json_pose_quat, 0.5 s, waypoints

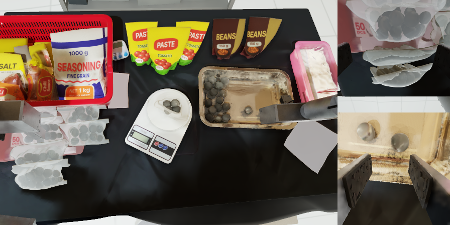R 501 -298 78, 23 0 -97, 0 -100 0, 41. L 481 419 135, 1 0 -100, -1 -100 0, 94. Camera 285 101 784, 34 -10 -94, -9 -99 8
{"right": {"position": [0.501, -0.298, 0.078], "rotation": [0.000, -0.993, 0.001, -0.117], "gripper": 0.041}, "left": {"position": [0.481, 0.419, 0.135], "rotation": [0.001, 1.000, -0.007, 0.004], "gripper": 0.094}}

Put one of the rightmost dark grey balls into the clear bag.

{"right": {"position": [0.531, -0.314, 0.037], "rotation": [0.001, -0.993, 0.000, -0.117]}, "left": {"rotation": [0.001, 1.000, -0.007, 0.005]}}
